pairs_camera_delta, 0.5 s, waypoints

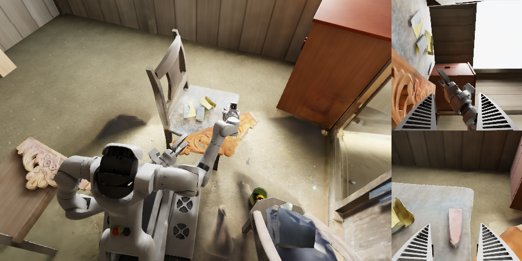R 233 -137 1476, 11 -35 93, 99 12 -8, 76. L -56 52 1224, 63 -64 45, 0 -58 -82, 71. Camera 1188, 0 -58 -81

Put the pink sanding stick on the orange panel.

R: position x=+3 y=-10 z=+28 rotation rx=+0.4 ry=+0.1 rz=-0.3 grip=-14 | L: position x=+0 y=+0 z=+0 grip=+1
